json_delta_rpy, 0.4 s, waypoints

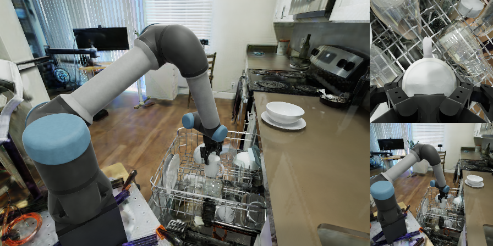R 600 95 -227, -10 -38 -92, -99 -3 12, 80. Camera 32 -425 435, 51 71 -49, 81 -58 1

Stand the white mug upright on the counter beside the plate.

{"arm": {"position": {"x": 12.9, "y": 8.5, "z": 140.3}, "rotation": {"roll": 0.9, "pitch": -0.2, "yaw": 3.1}, "grip": 0.47}}
